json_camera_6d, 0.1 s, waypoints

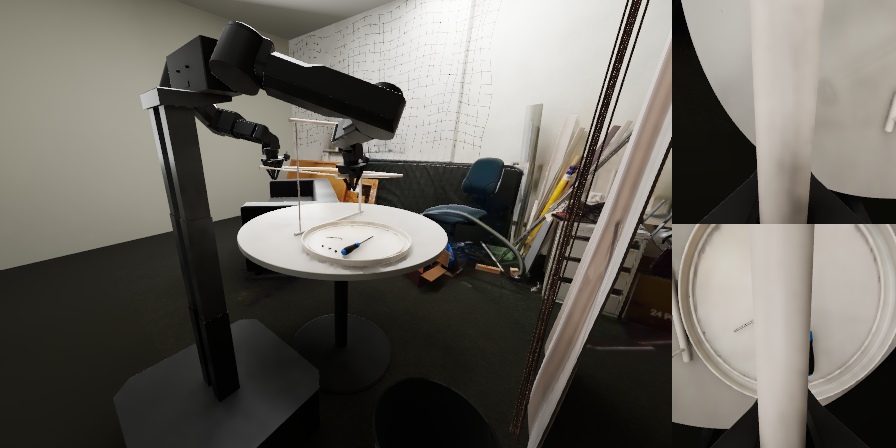R 62 -141 993, 6 91 41, 77 22 -60, 18. L -307 -232 1277, 2 93 37, 77 23 -60, 17. Camera 409, 0 -95 -31
{"right": {"position": [0.062, -0.141, 0.993], "rotation": [0.636, -0.348, 0.688, 0.769, 0.217, -0.601], "gripper": 0.018}, "left": {"position": [-0.307, -0.232, 1.277], "rotation": [0.639, -0.297, 0.710, 0.769, 0.227, -0.597], "gripper": 0.017}}

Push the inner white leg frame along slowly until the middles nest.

{"right": {"position": [0.054, -0.096, 0.987], "rotation": [0.659, -0.280, 0.698, 0.752, 0.222, -0.621], "gripper": 0.018}, "left": {"position": [-0.317, -0.229, 1.273], "rotation": [0.641, -0.271, 0.718, 0.767, 0.260, -0.587], "gripper": 0.016}}
